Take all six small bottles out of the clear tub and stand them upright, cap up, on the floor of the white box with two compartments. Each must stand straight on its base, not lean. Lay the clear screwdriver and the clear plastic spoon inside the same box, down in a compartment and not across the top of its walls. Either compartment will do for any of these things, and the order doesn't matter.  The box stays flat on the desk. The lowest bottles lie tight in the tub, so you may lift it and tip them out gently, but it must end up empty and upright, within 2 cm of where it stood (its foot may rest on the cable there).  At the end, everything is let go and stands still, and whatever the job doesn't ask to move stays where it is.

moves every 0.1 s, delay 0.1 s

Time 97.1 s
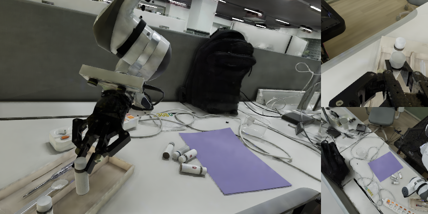C521 R476566323483558420402501522022e550438325

R488498497497503503490
R490498498498503502490
R494499499
R497499500
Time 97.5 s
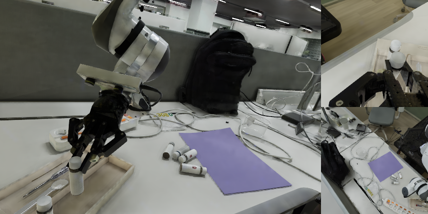C521 R474566322480556419403501524022e550438326

hold
hold
hold
hold
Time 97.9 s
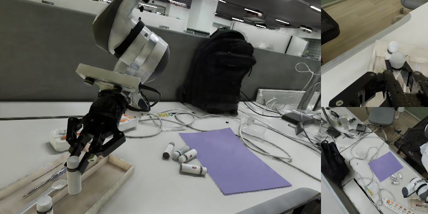C521 R473565322479555419403500525022e550439326

hold
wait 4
R501502500
R501502499
R501503499
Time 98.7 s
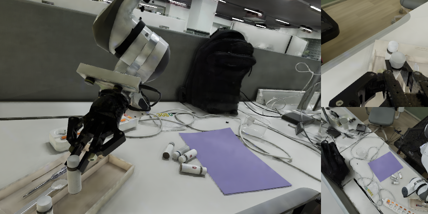C521 R473565322479555419403500525022e550439326

R501506498
R500509497
R500514495
R499518494501499500490
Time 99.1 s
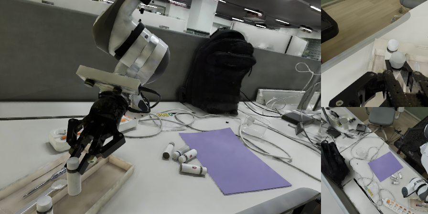C521 R473567322479555419403500526022e550440327

R499521493
R498523493
R498520493502498500490
R498517494502498500490
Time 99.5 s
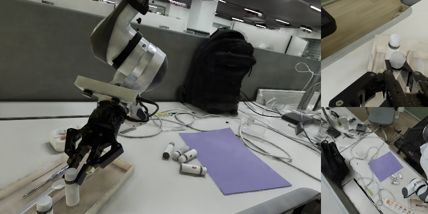C521 R472572320479556420403501526022e549442328

R498511497
R499507499
R499504500
R500502501
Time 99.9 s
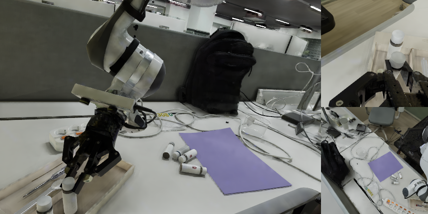C521 R472576319479556420403501526022e548444329

R500502501
R500502501
R500502501501498501519
R500502501501498501519
R500502501501499500519
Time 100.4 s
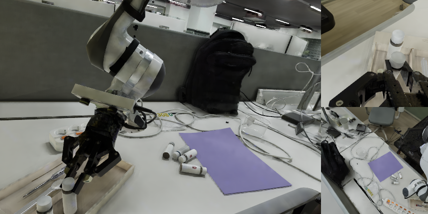C521 R472576319479556420403500525026e547444329

R500502502501499500510
R501502502
R501501502
hold
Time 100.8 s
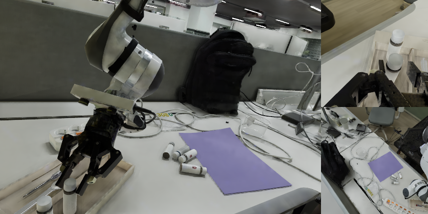C521 R472576319479557420403499524041e547444329

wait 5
R501497502
R502495504
R504486513
R507478521
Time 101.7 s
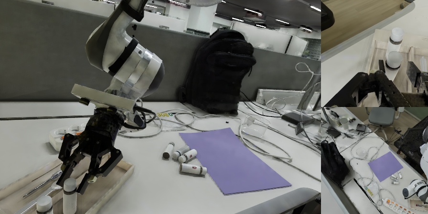C521 R472576320479557421403499525041e547444329

R511473524499500499506
R515470525499501499506
R525475522499507498500
R534481519500513497500
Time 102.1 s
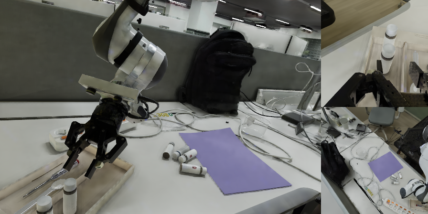C521 R473572327478558421403498526047e549442329

R552486520500523495500
R566489522500531495500
R581490527502539495500
R591490529503544495500
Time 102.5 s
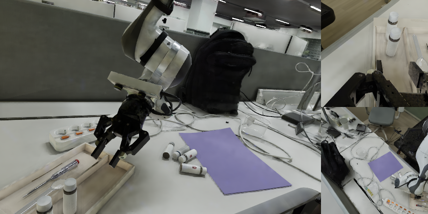C521 R485570337464559428411501545047e557437328

R596489530504546494500
R597488529505547494500
R594488528505547493500
R592489527504547493500
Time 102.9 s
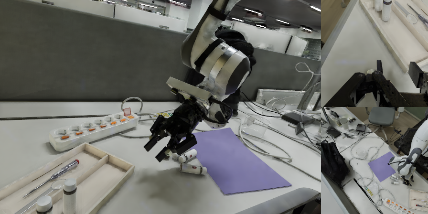C521 R513571351438563453441503581047e571427323

R586493524504544494500
R580497523503541494500
R564506517503534495500
R550512512502527496500
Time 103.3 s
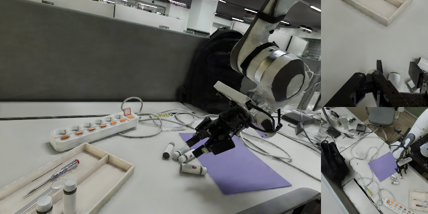C521 R539571363428568486482501598047e580421317

R531516504501518498500
R518519499500511498500
R509517497499507499500
R504514496499504499500
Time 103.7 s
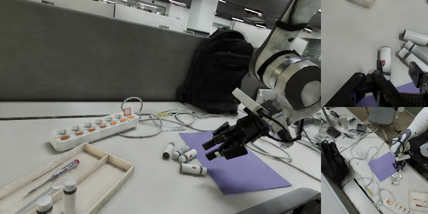C521 R549574366428570501500499600047e584421317

R503509497500503499500
R502505499
R502503500
R502503500
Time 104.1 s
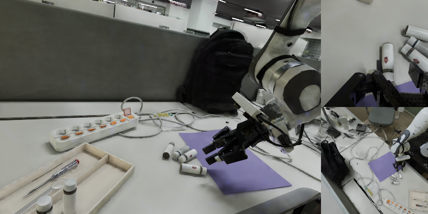C521 R549576365429570501501500600047e584422319

R501503500
R501502499
R500502498
R500501497
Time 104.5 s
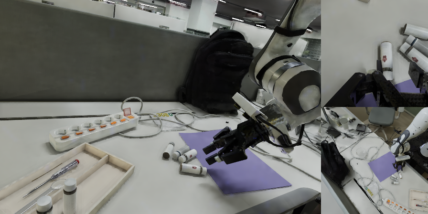C521 R550577366429571503503499600047e584422319

R500500497
R500499498
R500499498
hold
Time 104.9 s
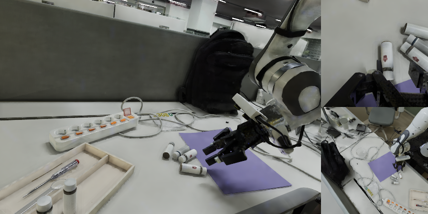C521 R550577365429571503503499600047e584423319

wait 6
R500499500
R499500499
R498502498500499500500
R496505496500498500500
R495509496
R493512497
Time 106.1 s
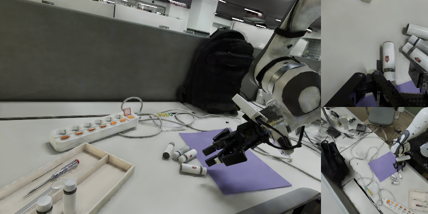C521 R549578364429570502502499600047e584423319

R492517498
R492520499
R492521501
R493521503
